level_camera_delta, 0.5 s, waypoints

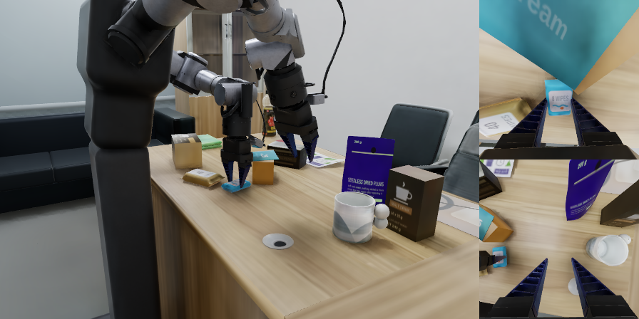R 162 264 889, 33 90 27, 63 1 -78, 50. L -11 410 1078, 3 100 -4, 69 -4 -72, 46. Camera 427, 0 29 96, 100 0 0

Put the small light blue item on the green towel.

R500500500500500500501 L500476499500500500482
